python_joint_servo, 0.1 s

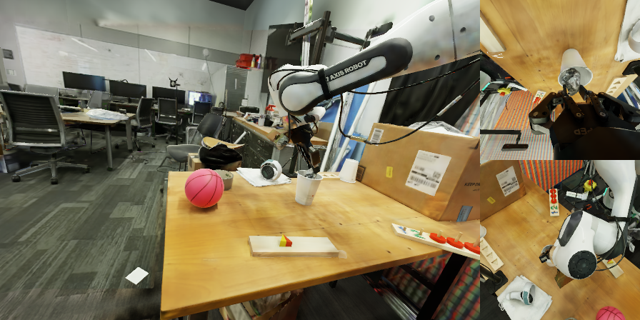R joints 3 32 20 -83 -37 91 131, 629 81 138, -12 -52 -85, 98 -20 -2, 32. Camera 91 535 330, 91 -30 -29, -28 -95 13
arm.servo_j([0.058, 0.552, 0.345, -1.448, -0.647, 1.587, 2.286])
arm.gripper.move(0.032)

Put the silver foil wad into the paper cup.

arm.servo_j([0.062, 0.584, 0.338, -1.453, -0.662, 1.628, 2.323])
arm.gripper.move(0.000)
